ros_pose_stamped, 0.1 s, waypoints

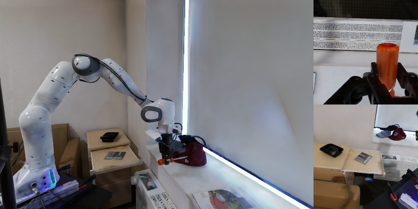R 374 -502 151, -3 -1 -100, 62 78 -2, 31. Camera -367 -834 579, 88 46 -13, 47 -88 1
pose: {position: {x: 0.3738, y: -0.5025, z: 0.1510}, orientation: {x: -0.328, y: -0.945, z: 0.008, w: 0.010}}
gripper: {position: 0.0308}

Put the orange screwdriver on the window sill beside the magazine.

pose: {position: {x: 0.4104, y: -0.5701, z: 0.1478}, orientation: {x: -0.293, y: -0.956, z: -0.001, w: -0.002}}
gripper: {position: 0.0000}
